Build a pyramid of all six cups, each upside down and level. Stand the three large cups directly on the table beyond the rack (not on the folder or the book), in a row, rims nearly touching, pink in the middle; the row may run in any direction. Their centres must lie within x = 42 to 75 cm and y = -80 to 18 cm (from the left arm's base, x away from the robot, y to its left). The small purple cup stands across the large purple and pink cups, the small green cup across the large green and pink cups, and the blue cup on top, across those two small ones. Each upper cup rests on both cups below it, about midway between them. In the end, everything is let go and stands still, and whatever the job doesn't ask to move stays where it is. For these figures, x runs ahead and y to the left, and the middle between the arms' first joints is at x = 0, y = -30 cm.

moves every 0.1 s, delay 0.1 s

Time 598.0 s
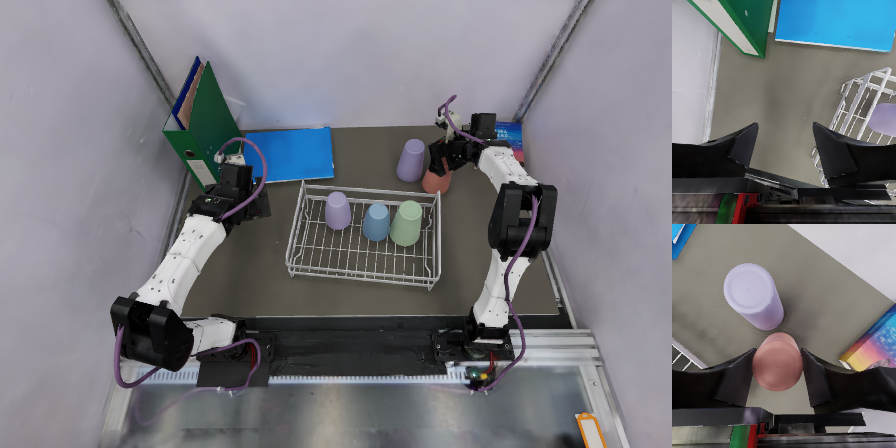C560 R570711421458566562582499557069 L431692371479573565597506525086

R495497501
R496496501
R498497501
R500497501
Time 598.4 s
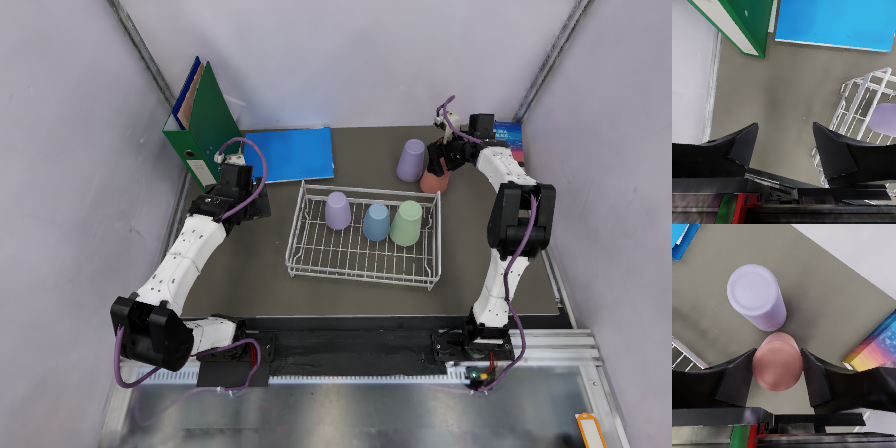C560 R569712421457566561582500558069 L431692371479573565597506525086

R500497501
R500497501
R501497501
R501497501
R501497501
R501498501
R500497501
R500498501
R500498501
R501498501
R501498501
R500498501
R500498501
R500498501
R500498501501500500519
R501499500501500500519
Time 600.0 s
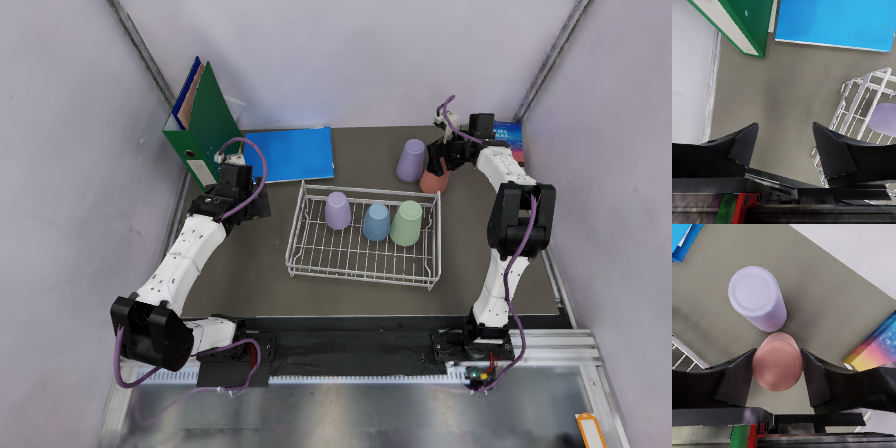C560 R569711422456566561582501558069 L431692371479573565597506525086

R500499500500500500518
hold
R500501498
R500502498
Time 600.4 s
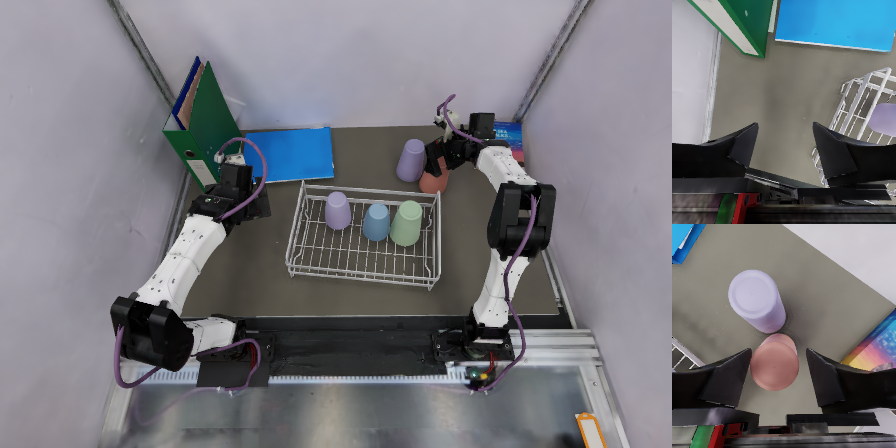C560 R569711422456565562582500558086 L431692371479573565597506525086

R500502497
R503495494
R506488490
R510472480
R515455473
R507438462
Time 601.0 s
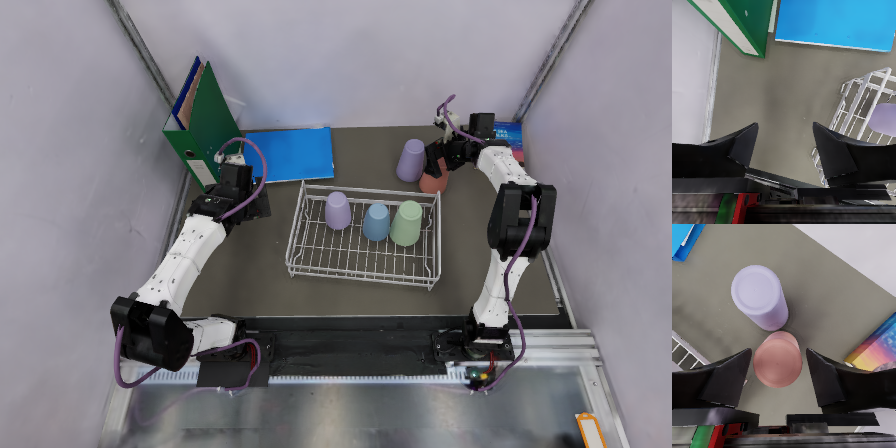C560 R569710420456567560582502558086 L431692371479573565597506525086

R501430456503499500500
R488444454
R480463454
R473484455496499500500
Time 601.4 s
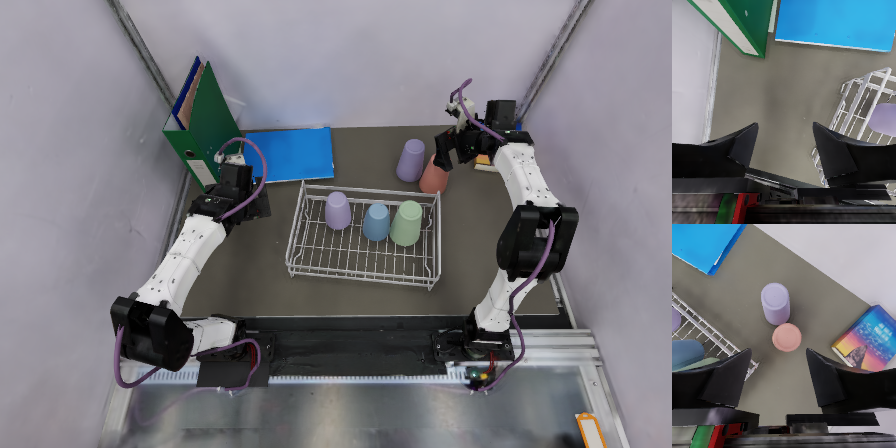C560 R569687411456561565582497558086 L431692371479573565597506525086

R478505464492500500500
R481511466492502499500
R483510466493503498500
R478508461494504498500
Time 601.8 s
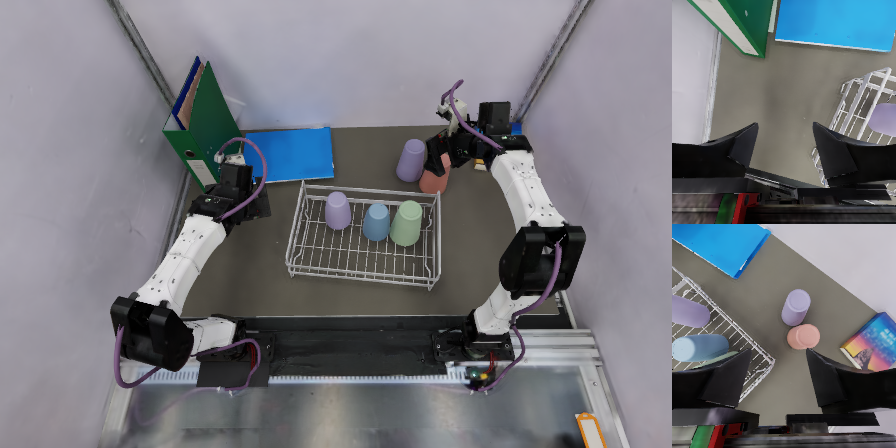C560 R560682401452561563579499561086 L431692371479573565597506525086

R483503468496504498500
R484503469497504498500
R486508469497505498500
R481514463496505498500
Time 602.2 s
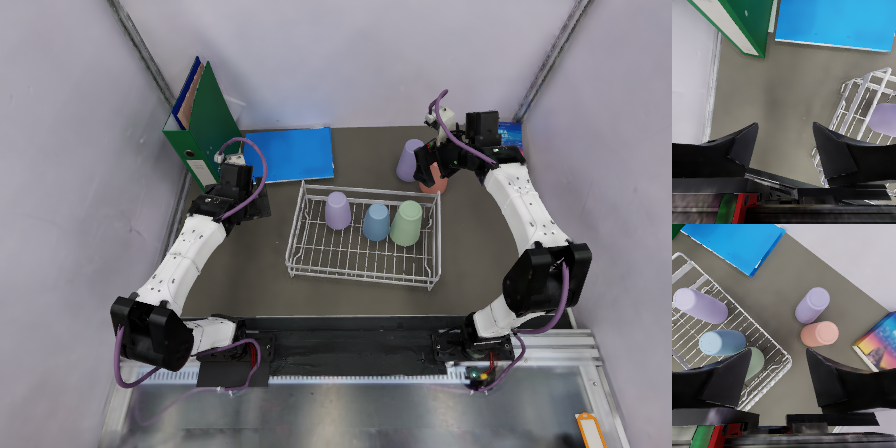C560 R551680392451562562578500562086 L431692371479573565597506525086

R486512472497505498500
R489508476499505498500
R493508481500506498500
R492512479499506497500
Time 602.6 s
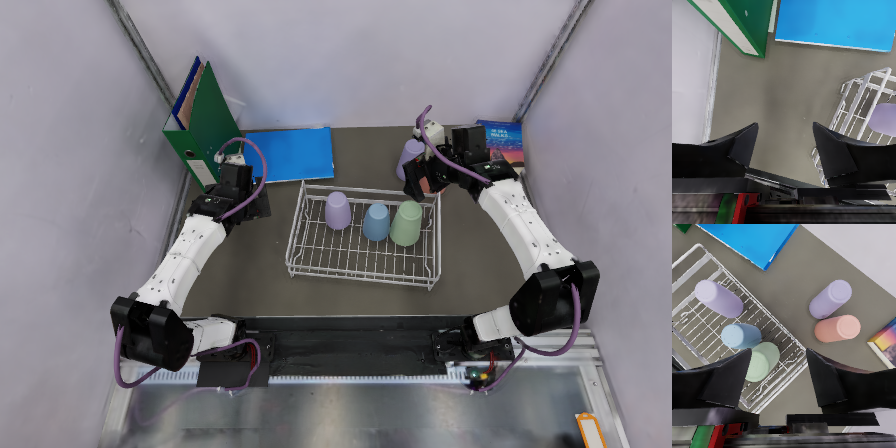C560 R544681382450563560578501563086 L431692371479573565597506525086

R492511480499505498500
R496509486500506498500
R500510490500506498500
R502510492500506497500
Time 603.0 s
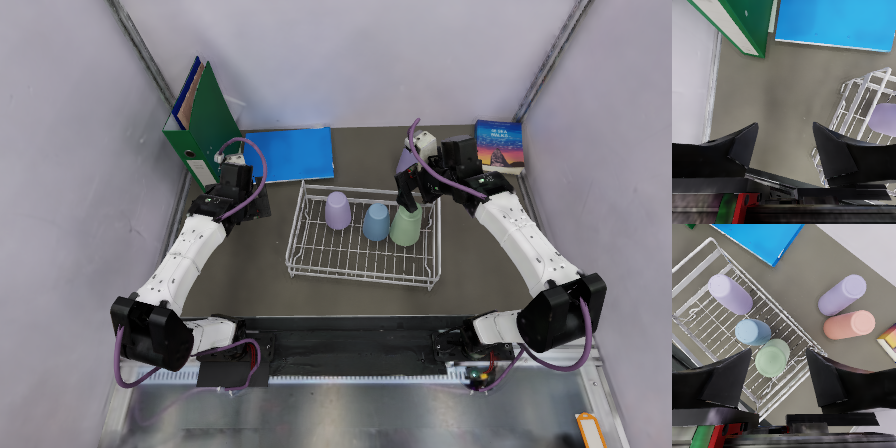C560 R539682375451563560578501563086 L431692371479573565597506525086

R502510493499505497500
R502510494499505498500
R502511493499504498500
R502512492499504498500
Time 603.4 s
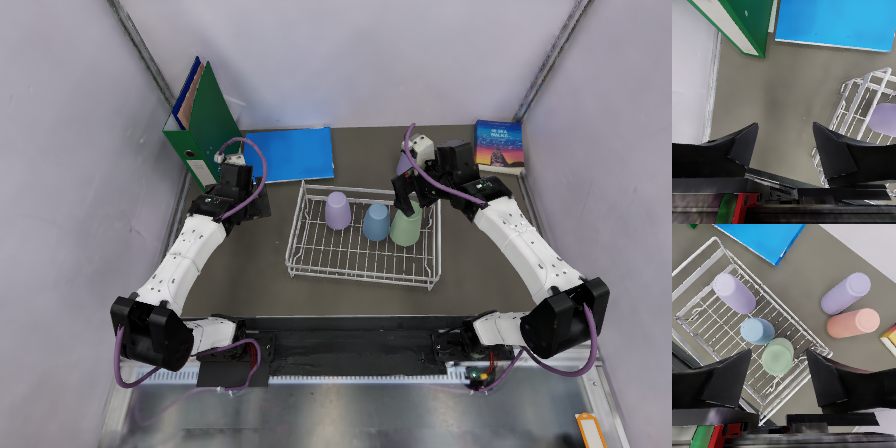C560 R538682373451563560578501562086 L431692371479573565597506525086

R502511493500504497500
R504509497500504498500
R506508500500504498500
R507509502500505498500
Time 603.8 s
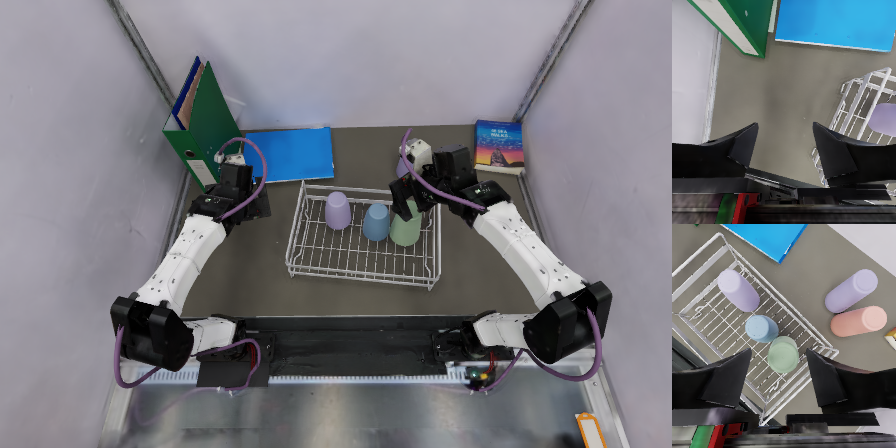C560 R536682371451564559578502563086 L431692371479573565597506525086

R507509502500504497500
R507509502500504497500
R506508501500504498500
R504505501
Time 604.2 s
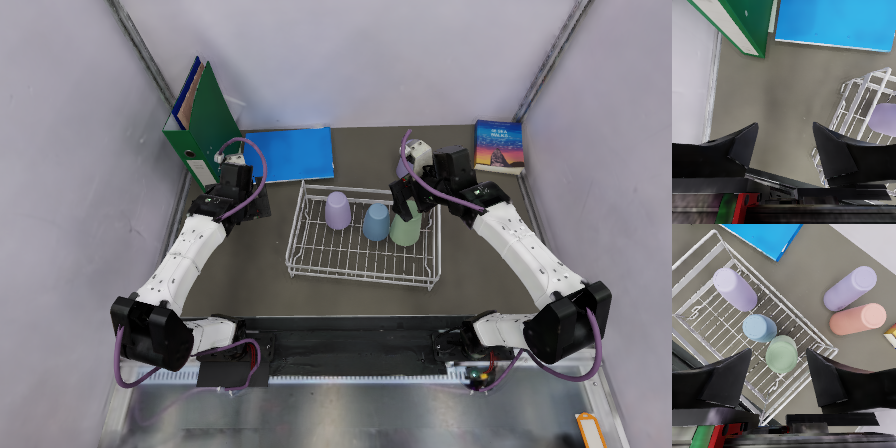C560 R537684371453564560579501561086 L431692371479573565597506525086

R502501501
hold
R500498500
hold
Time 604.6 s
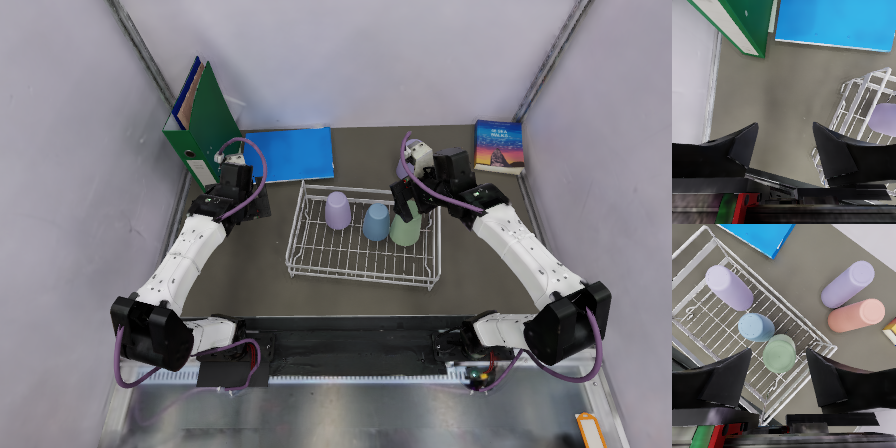C560 R538685371455565562581500559086 L431692371479573565597506525086

hold
hold
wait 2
R500508500
R501515501
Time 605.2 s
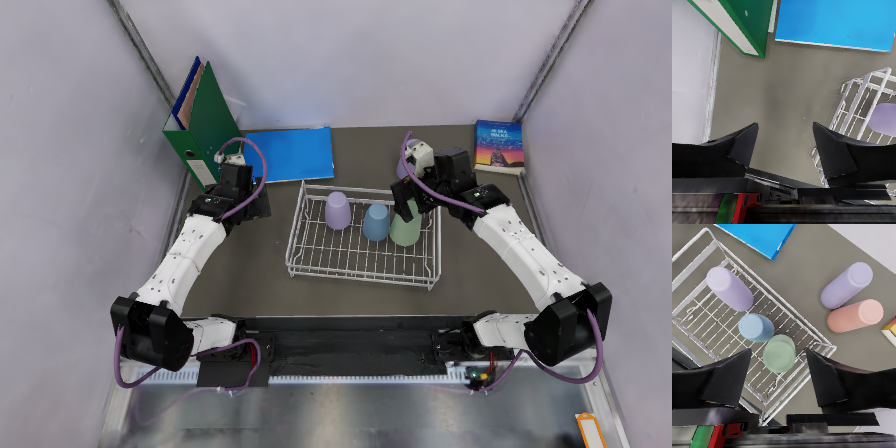C560 R538685371455564562581500559086 L431692371479573565597506525086

R501523501
R502524501
R501519503
R501514504
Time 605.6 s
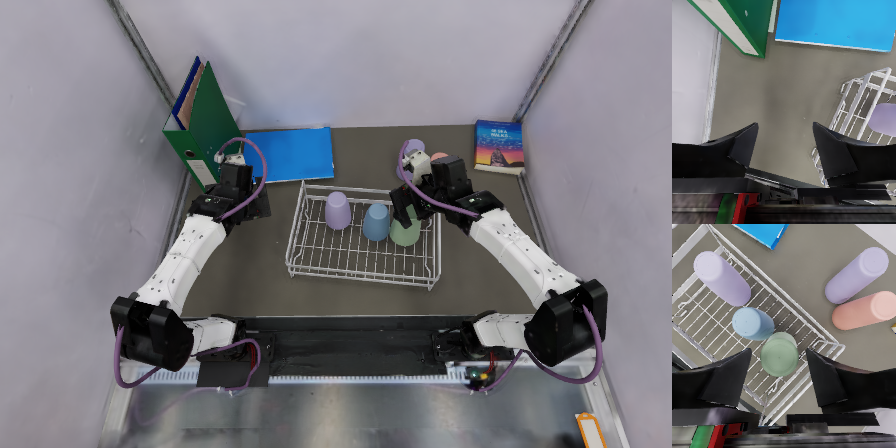C560 R538692370455566560581501559086 L431692371479573565597506525086

R500509505
R501508505
R501507504
R501505504
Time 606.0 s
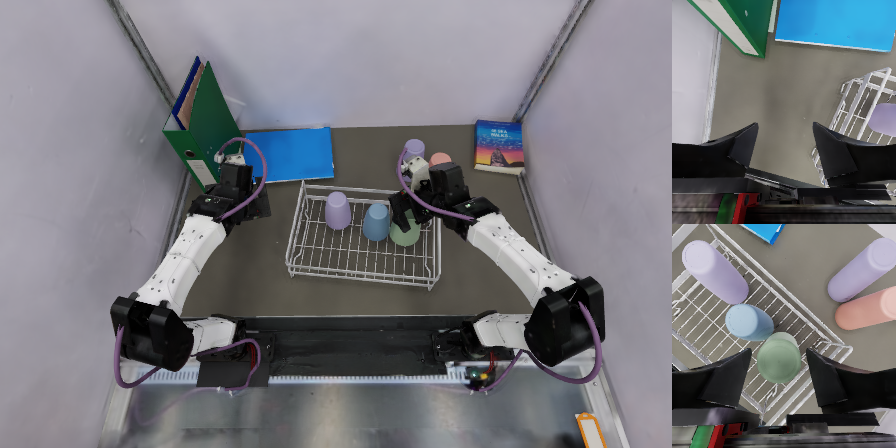C560 R538696370455565561581500559086 L431692371479573565597506525086

R501506503
R501506503
R502508502
R501506502
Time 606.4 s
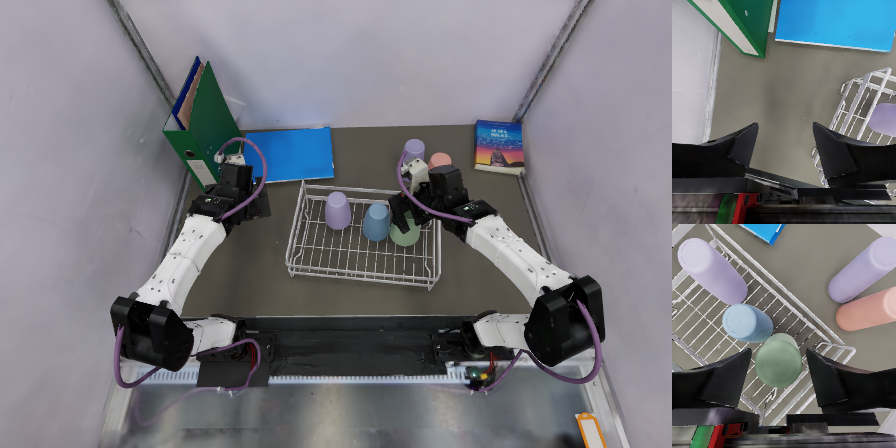C560 R538698370455565562581500559086 L431692371479573565597506525086

R501504502
R501502502
R502502502
R502503501
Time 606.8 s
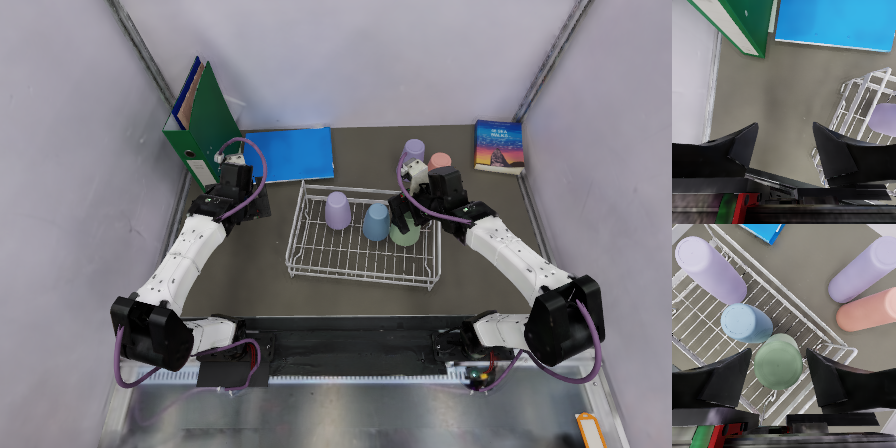C560 R538699371455564562581500559086 L431692371479573565597506525086

R501502500
R501502500
hold
hold
hold
